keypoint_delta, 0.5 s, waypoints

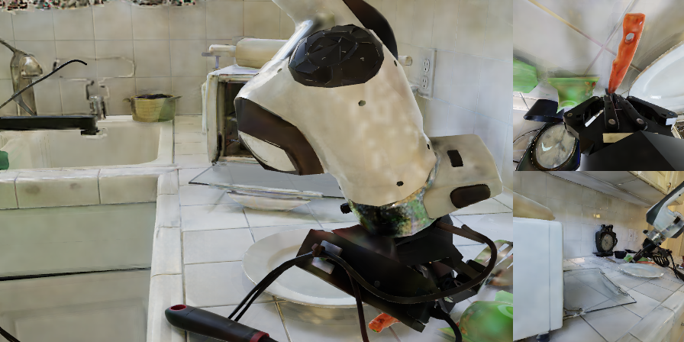R 209 314 546, 44 82 37, -63 0 77, 6. Camera 330, 0 29 96, 100 0 0

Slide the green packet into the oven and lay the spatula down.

R499499501509500489491500510
